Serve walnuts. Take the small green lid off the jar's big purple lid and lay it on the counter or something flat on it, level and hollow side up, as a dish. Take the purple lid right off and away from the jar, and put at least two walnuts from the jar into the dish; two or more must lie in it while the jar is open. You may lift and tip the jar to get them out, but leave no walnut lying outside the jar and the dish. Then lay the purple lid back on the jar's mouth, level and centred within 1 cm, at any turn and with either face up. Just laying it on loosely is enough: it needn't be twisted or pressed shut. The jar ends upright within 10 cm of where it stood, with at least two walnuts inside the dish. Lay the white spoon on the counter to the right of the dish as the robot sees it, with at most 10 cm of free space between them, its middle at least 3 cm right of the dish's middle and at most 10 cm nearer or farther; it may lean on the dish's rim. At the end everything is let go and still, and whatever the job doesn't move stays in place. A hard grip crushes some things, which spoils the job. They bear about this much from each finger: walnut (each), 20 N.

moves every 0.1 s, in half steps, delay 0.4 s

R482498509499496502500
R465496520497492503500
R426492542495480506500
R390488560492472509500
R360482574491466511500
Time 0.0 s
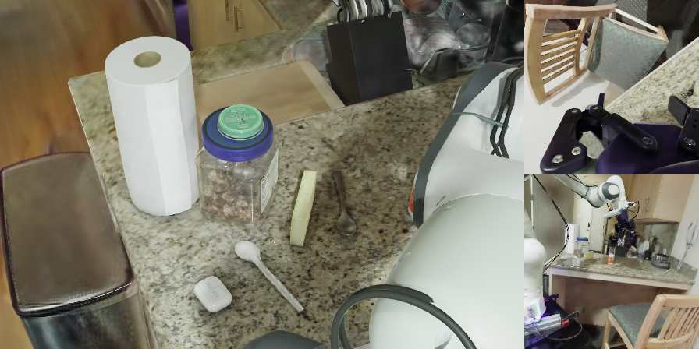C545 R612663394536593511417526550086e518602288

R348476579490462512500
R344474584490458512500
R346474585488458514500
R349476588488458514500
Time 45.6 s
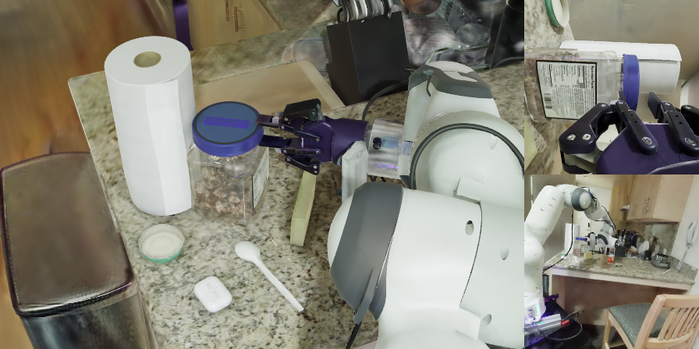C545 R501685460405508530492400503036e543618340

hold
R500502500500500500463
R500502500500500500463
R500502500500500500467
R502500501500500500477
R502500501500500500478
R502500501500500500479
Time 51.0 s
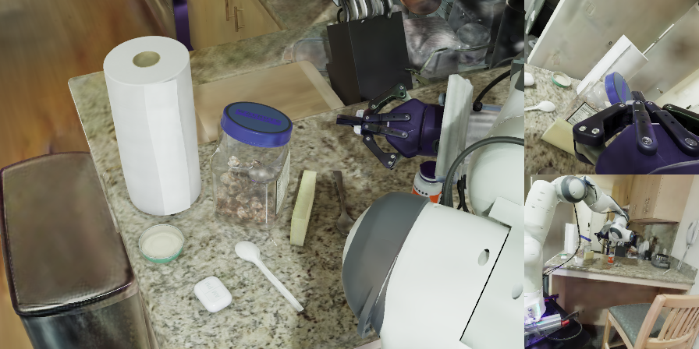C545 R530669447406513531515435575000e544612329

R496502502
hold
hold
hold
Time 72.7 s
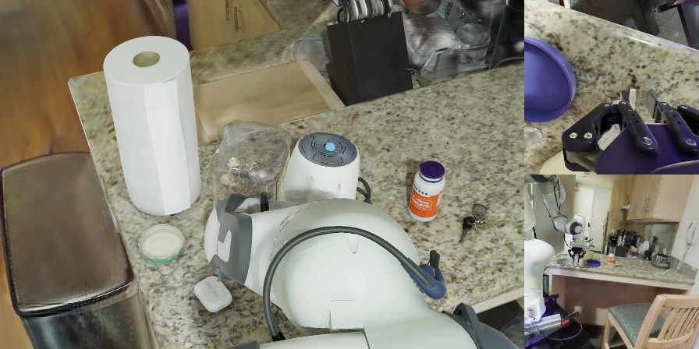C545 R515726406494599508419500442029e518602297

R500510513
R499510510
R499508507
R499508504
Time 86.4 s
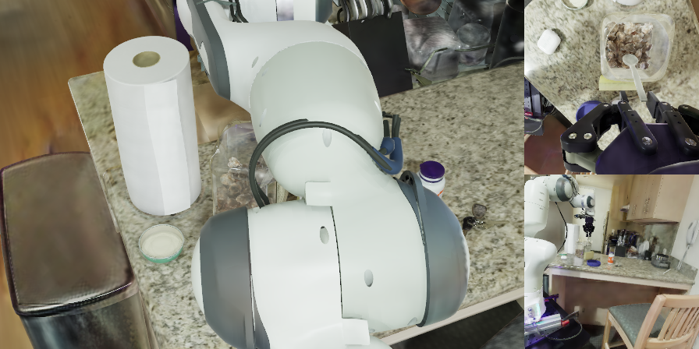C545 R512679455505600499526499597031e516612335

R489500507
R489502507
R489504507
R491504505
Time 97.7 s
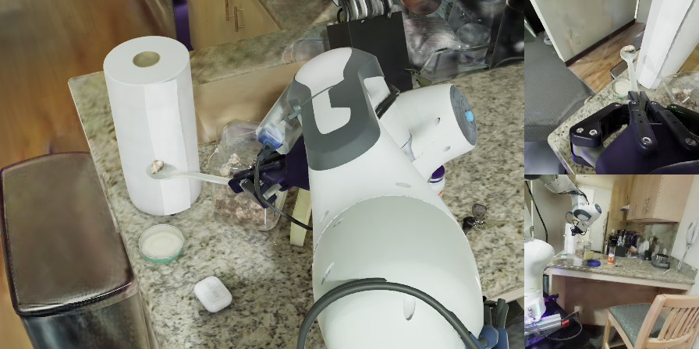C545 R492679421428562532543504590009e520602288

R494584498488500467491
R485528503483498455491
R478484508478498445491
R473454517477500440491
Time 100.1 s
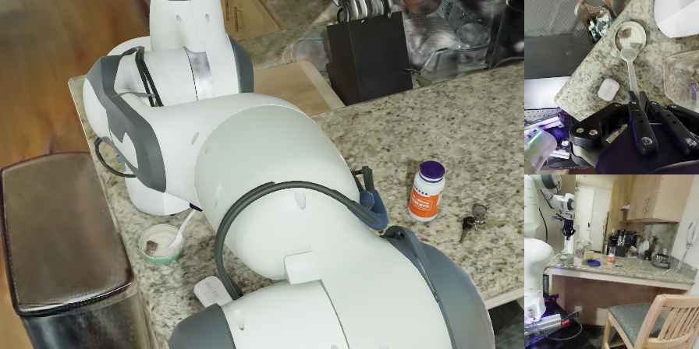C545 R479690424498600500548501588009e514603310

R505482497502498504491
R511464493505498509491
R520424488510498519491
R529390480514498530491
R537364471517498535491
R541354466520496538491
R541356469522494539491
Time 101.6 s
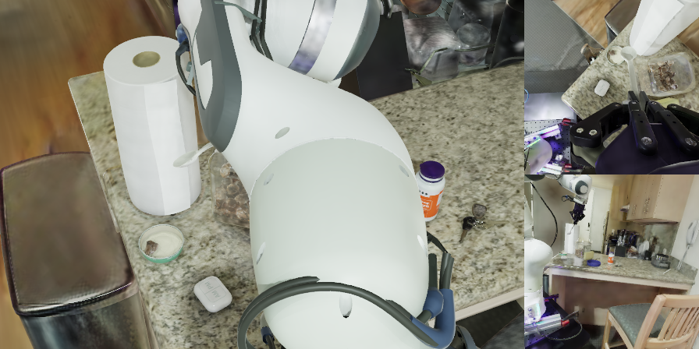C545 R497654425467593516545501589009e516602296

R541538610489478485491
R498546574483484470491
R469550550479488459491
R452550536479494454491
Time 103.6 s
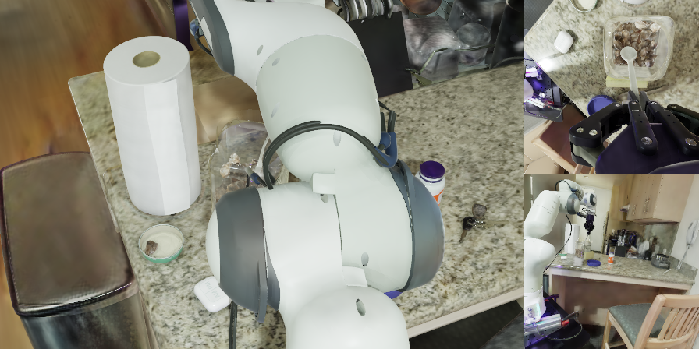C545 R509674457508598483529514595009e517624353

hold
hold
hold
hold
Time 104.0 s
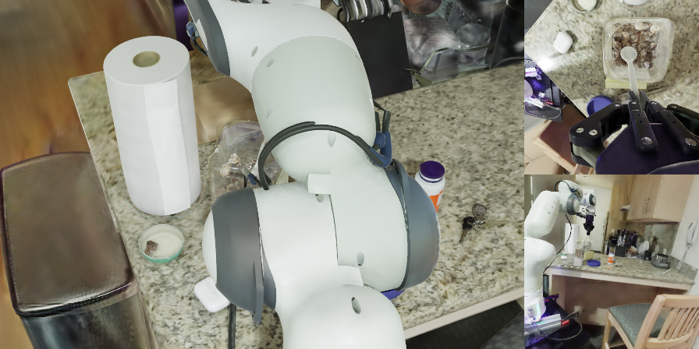C545 R509675458508598483529514595009e516625353

R500506497496500505491
R500514497492500506491
R500526497492500506491
R499536502493500505491
R497538503496500507491
R496534502499500510491
R486524504501500511491
R478516505504500508491
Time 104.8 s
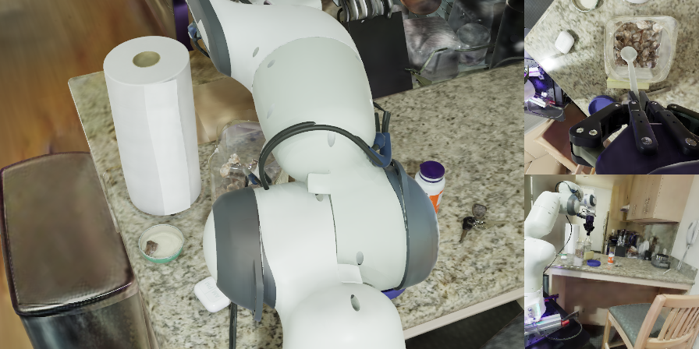C545 R509676457508598481529516594009e516626354

R472512505504500508491
R469514506505500509491
R473516504507500514491
R479520501508502515491
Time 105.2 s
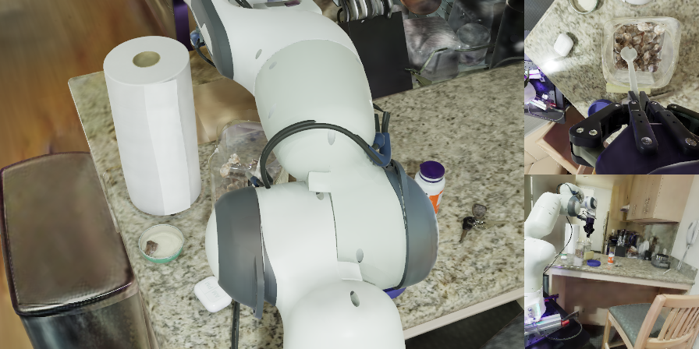C545 R508680458506598479529518594009e517627355

R485516496507502514491
R492512488504502508491
R494506485502500507491
R494504485
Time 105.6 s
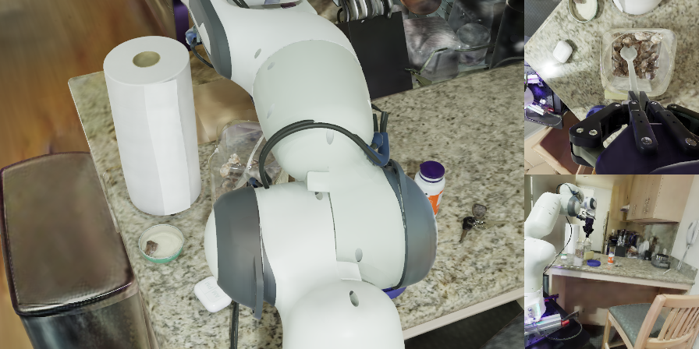C545 R505681460502598481528517594009e516627355

R493504486
R493504486
R496506483
R498508483
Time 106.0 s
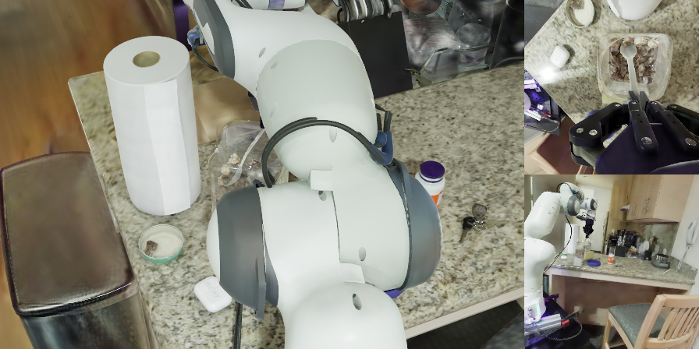C545 R504683461500599483529516594009e517626354

R499512486
R499512492
R500510497
R502506501
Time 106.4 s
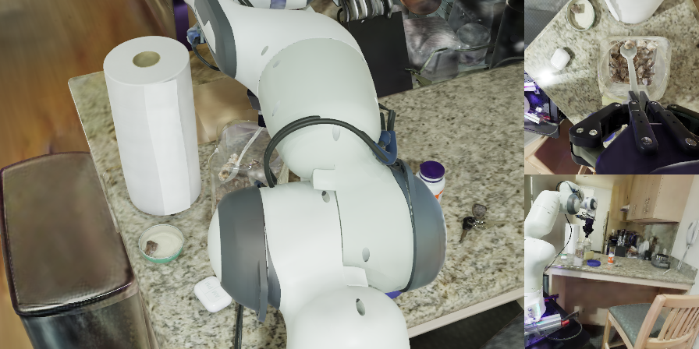C545 R504682460498599485529515595009e517624353

hold
hold
hold
hold
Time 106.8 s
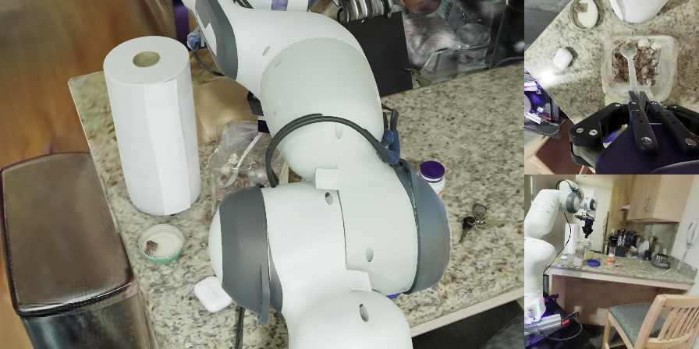C545 R504683459497599484528516595009e518623351

R499504502502502501491
R497508500505504504491
R500504500506504505491
R504498498505504507491
R508490494505504509491
R509486495505504509491
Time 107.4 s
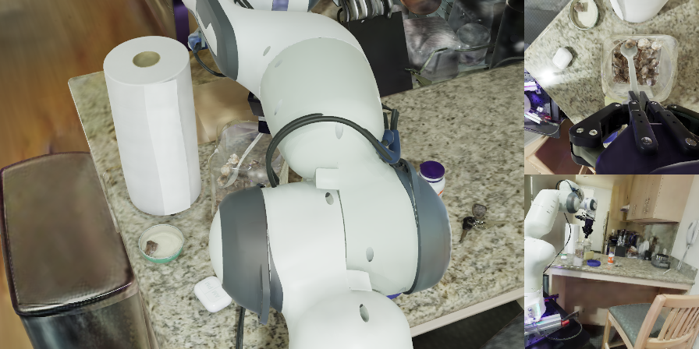C545 R504683459497599484528516595009e518623351

R516484493507504516491
R520484491509504520491
R526484488511504525491
R528482485511504527491
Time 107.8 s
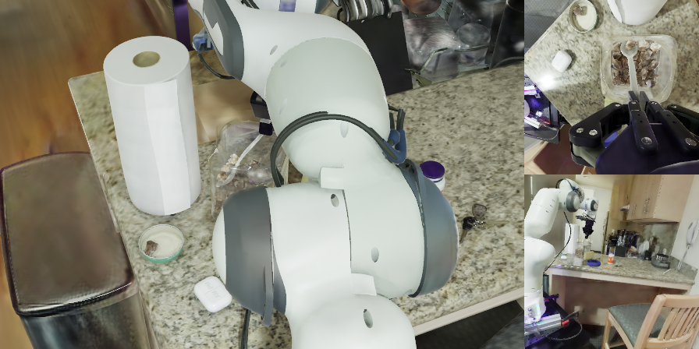C545 R504684458493599486529516594009e519621349

R528482482511504527491
R528482482511504527491
R527480483514504524491
R527480486515504523491
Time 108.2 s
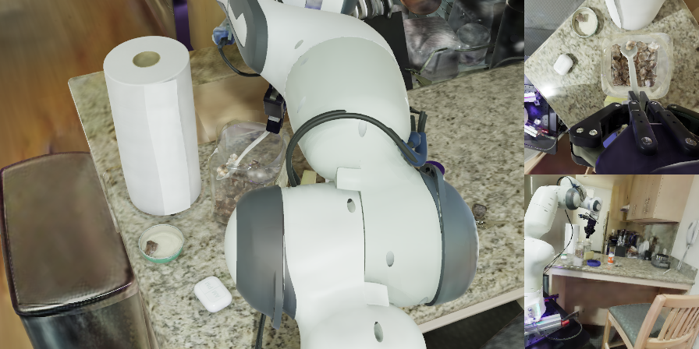C545 R507682458482598489529516594009e522618346

R527480489517504517491
R529478490519502511491
R532478490523502514491
R535478490524502518491
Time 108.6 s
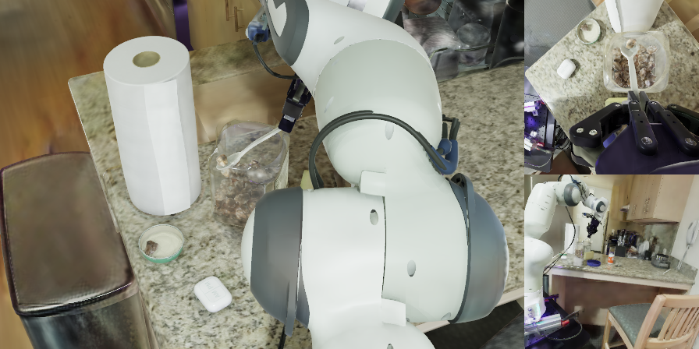C545 R512680456467594494528515595009e526615340

R543486486524504528491
R550494484523504538491
R547502484519502542491
R541510488518502544491
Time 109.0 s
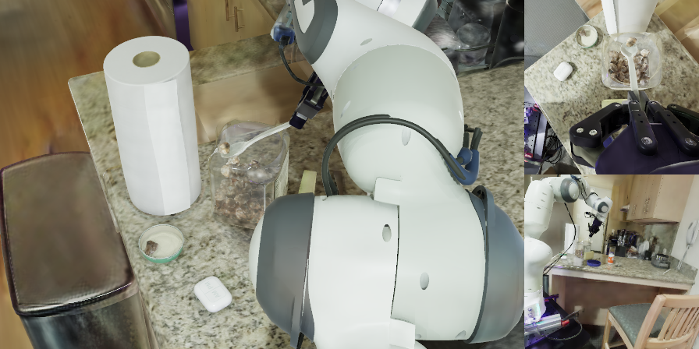C545 R516677456459591503528509596009e527611334

R528510492513502534491
R514506493509500526491
R503500497506498515491
R496494499502498510491
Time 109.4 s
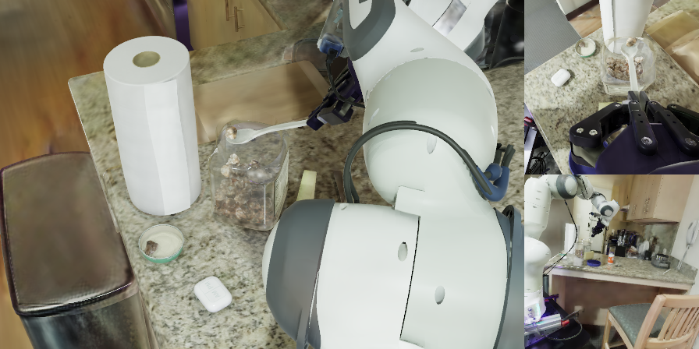C545 R522676454442580513528504596009e530609329

R496492499
R497492500
R500492500
R500492500
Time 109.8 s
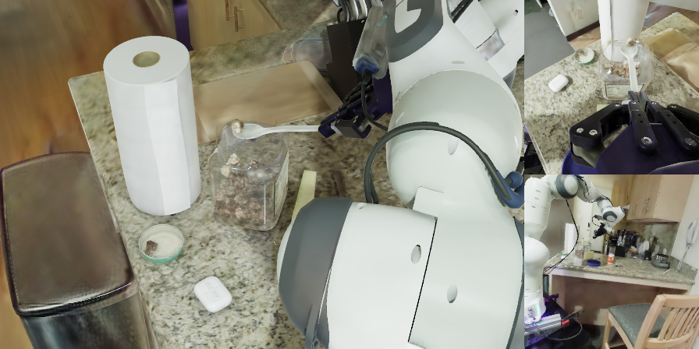C545 R526678453432571518529503596009e532609329

R502494501
R503494503
R502494504
R501494506
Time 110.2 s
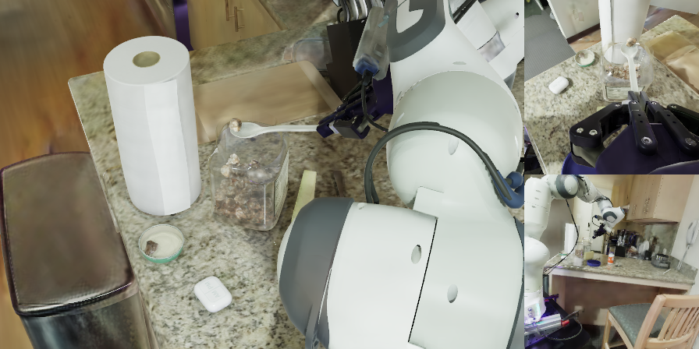C545 R525678453431570518528503596009e532609329

R498498506
R498500506
R499502504
R500504503
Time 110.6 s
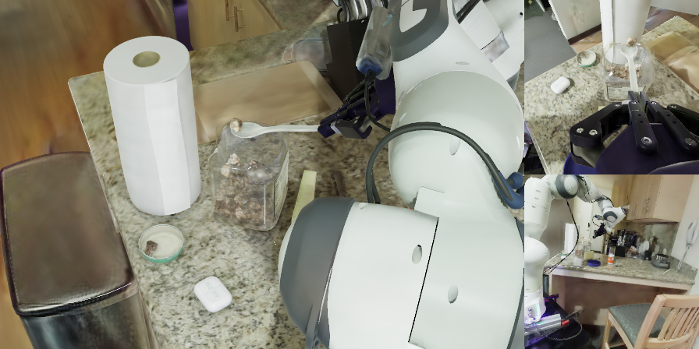C545 R525678452430570518528503596009e532609329

R502504504
R502504504
R500504503
R502502501
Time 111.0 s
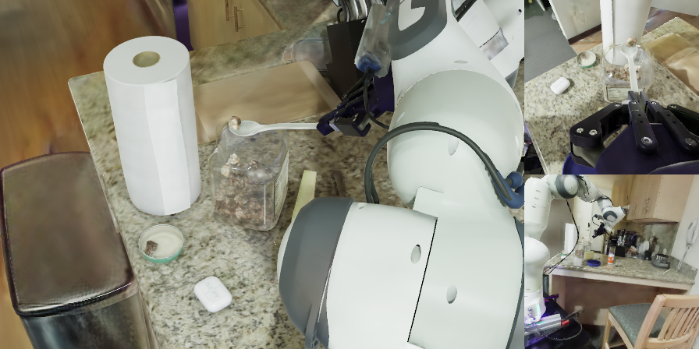C545 R525677453430570518528503596009e532609329

hold
hold
hold
hold
R501500498502500504491
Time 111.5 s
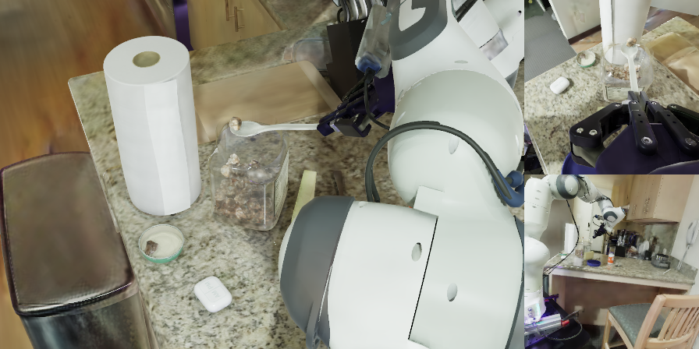C545 R525677453430570518528503596009e533610329

R504502498502500510491
R507506498506500521491
R511512496510498529491
R515524494516498534491
R518536491522498536491
R513542490523498538491
R509542489523498538491
R505538491523498535491
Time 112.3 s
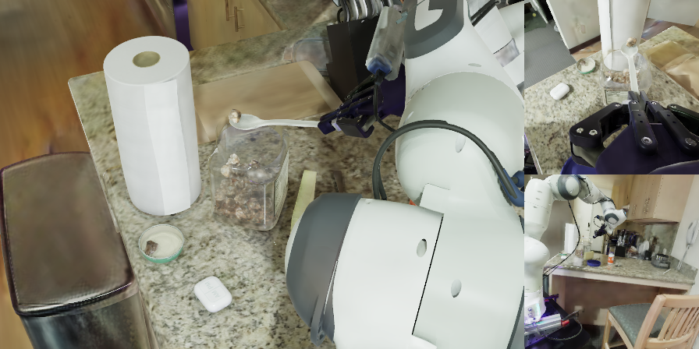C545 R526677454424562520528504596009e534611331

R502532494521498531491
R499524494518498523491
R498516496514498517491
R497508495511500512491
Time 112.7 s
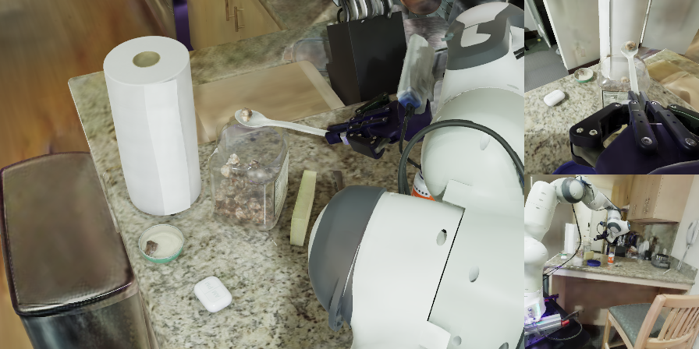C545 R528683454414544524527500596009e539613334

R495502493508500506491
R496500492506500502491
R496498492
R496498492
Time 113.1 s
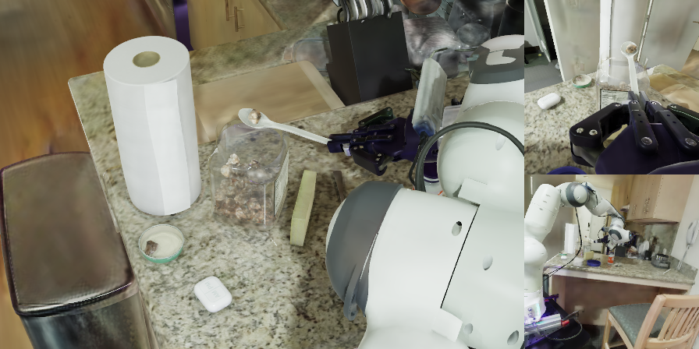C545 R529687454409532526526496596009e542616338

R496498492
R496498492
R496498492
R496498492
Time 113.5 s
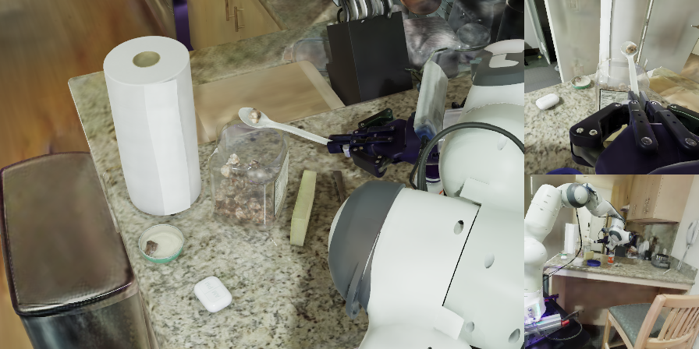C545 R529687454408530526526495596009e543617338

R498498493
R498496496
R500496497
hold
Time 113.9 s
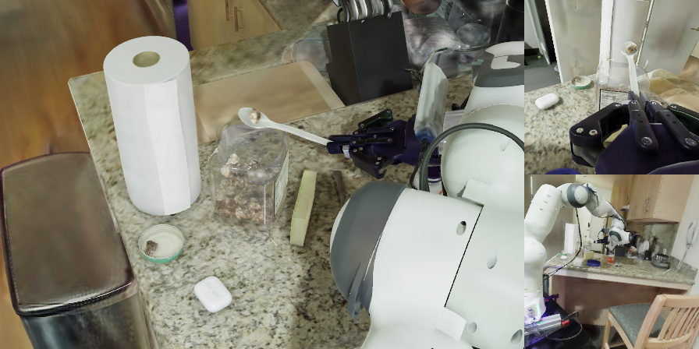C545 R529687454408529526526494596009e543617338

hold
hold
R500504503
R502504504
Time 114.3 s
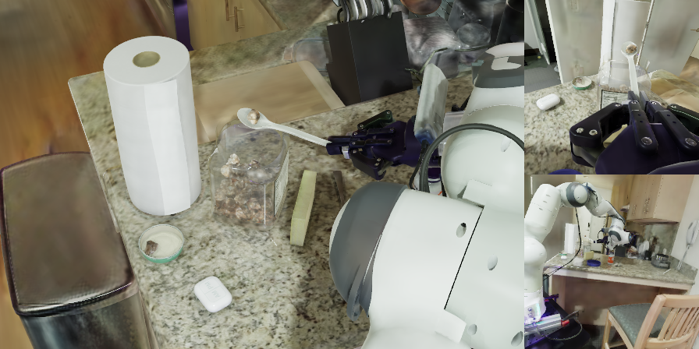C545 R528687453408529527526494596009e543616337

R502504504
R502504504
R502502504
hold
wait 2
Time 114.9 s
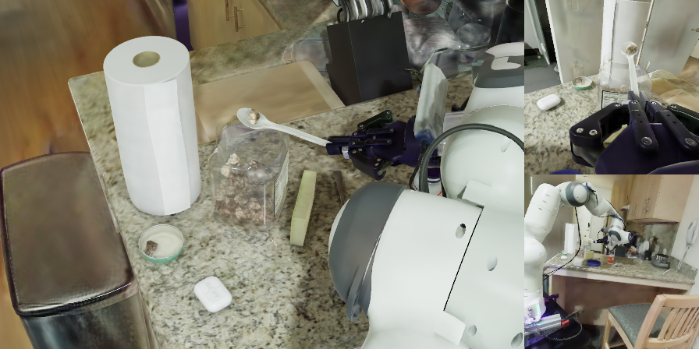C545 R528686452408529527526494596009e542616337

hold
R487494487495502496491
R476488472492506491491
R446472440483510480491
R421456408475514471491
R394446380473518464491
R381442362472520461491
R375454354477522462491
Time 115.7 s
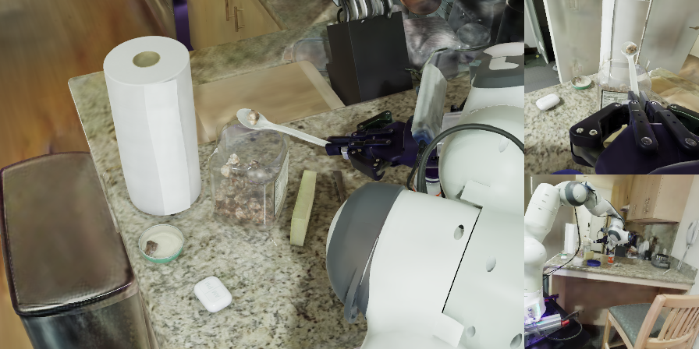C545 R527686452409531528528494596009e540614334

R376468352480524465491
R398516373483520467491
R422556393486518470491
R458596429488512474491
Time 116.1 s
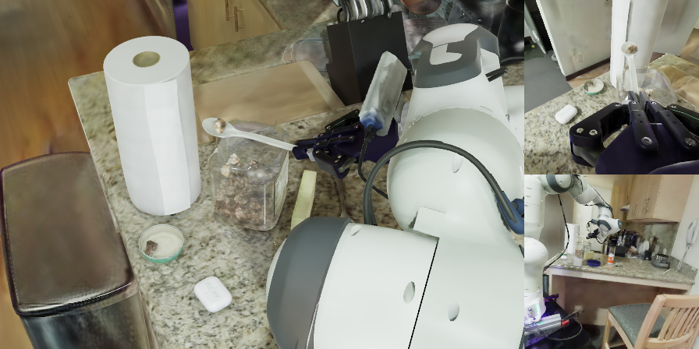C545 R512679441417547529534501594009e528605316

R485620459487506478491
R498630480488502483491
R502630494488500483491
R497614503488498480491
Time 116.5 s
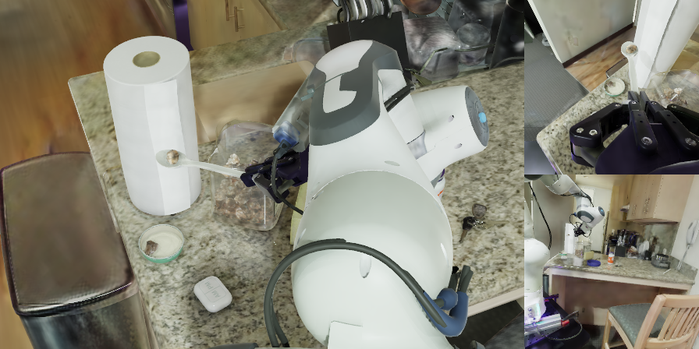C545 R496680425428561533543502590009e515602294

R491598508488496477491
R484554513484494469491
R480516515480494462491
R471476523477496455491
